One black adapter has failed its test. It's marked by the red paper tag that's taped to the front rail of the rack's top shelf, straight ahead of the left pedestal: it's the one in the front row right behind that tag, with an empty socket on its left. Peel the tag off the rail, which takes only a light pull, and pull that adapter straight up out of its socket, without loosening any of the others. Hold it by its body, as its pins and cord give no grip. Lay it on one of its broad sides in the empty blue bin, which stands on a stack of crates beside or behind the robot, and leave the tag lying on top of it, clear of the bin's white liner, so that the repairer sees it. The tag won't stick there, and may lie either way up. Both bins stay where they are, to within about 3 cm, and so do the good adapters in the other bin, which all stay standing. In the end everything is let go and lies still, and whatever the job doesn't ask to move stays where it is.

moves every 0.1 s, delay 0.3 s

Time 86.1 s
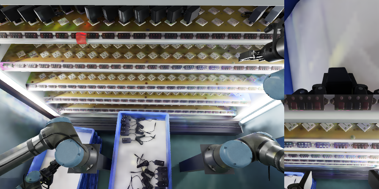C561 R621636369498587549600501501088 L327849277535573558474567431047

L500500500500500500514
hold
hold
hold
hold
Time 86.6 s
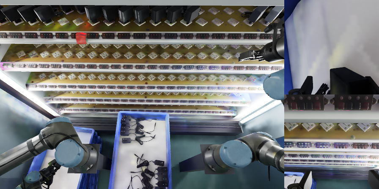C561 R621636369498587549600501501088 L326849277535573558474567431080

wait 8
L499500497
L498500495
L497500494
L497500494
L497499494
L497499494
L497499496
L496499496
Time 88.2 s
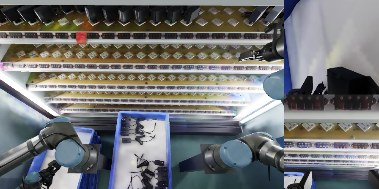C561 R621636369498587549600501501088 L326849275535573558474567431080

L497499496
L497499495
L497499495
L497499496
L497499496
